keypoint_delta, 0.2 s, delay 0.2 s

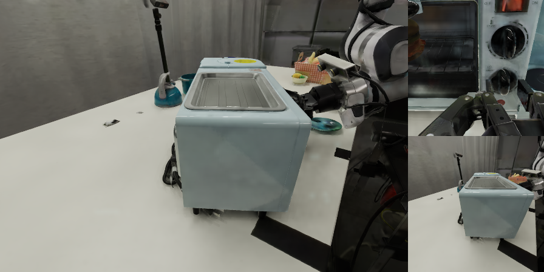R 179 226 514, -97 25 7, 7 0 100, 35. Camera 317, -1 51 86, 100 3 0

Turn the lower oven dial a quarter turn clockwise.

R499500500503499534498499464
